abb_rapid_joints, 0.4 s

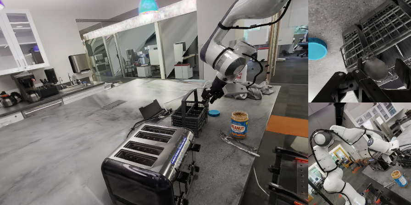R joints -24 14 7 -134 85 176 -72, 540 -228 151, 53 -5 -85, 44 87 23, 56. Camera 222 571 502, 62 -70 -35, -77 -62 -14
MoveAbsJ [-23.7,13.9,6.7,-133.5,85.2,175.7,-72.4], vmax, fine, tool0;
g_MoveTo 55.7;

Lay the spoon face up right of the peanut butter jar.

MoveAbsJ [-23.9,16.0,6.9,-131.5,86.0,176.8,-72.9], vmax, fine, tool0;
g_MoveTo 10.9;
